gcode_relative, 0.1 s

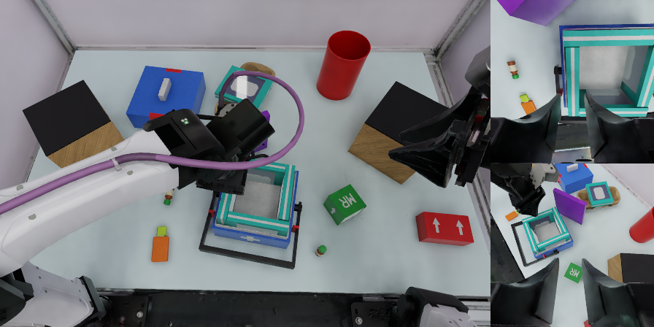R 223 -215 335, 52 76 -38, 82 -57 0, 34. L 240 49 152, 42 -6 -90, -17 -99 -1, 34. Camera 0 -2 707, 45 2 -89, 2 -100 -1

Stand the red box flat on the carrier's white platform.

T1 G91 G1 X0.0 Y0.0 Z0.0 A0.0 B0.0 C0.0 S33.9
T2 G91 G1 X-0.2 Y-0.4 Z0.1 A0.0 B0.0 C0.0 S34.2
